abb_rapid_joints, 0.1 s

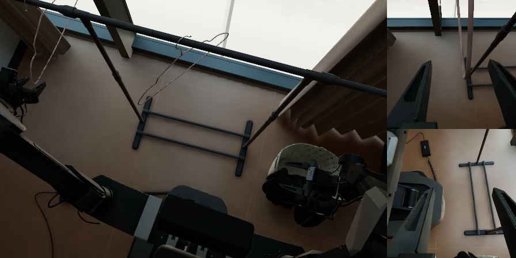R joints -5 108 -57 48 61 -101, 256 -210 968, -2 88 -48, 100 3 1, 62. L joints 67 123 -62 -9 -52 44, 285 673 925, 82 3 -58, 5 -100 2, 61. Camera 100 31 1821, 23 8 -97, 33 -94 0
T_ROB_R: MoveAbsJ [-5.3,108.2,-56.8,47.7,61.3,-101.0], vmax, fine, tool0;
T_ROB_R: g_MoveTo 61.8;
T_ROB_L: MoveAbsJ [67.4,123.1,-62.0,-9.2,-52.0,44.5], vmax, fine, tool0;
T_ROB_L: g_MoveTo 61.2;

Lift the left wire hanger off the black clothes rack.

T_ROB_R: g_MoveTo 61.5;
T_ROB_L: MoveAbsJ [71.7,118.3,-61.9,-1.2,-54.6,49.4], vmax, fine, tool0;
T_ROB_L: g_MoveTo 62.0;
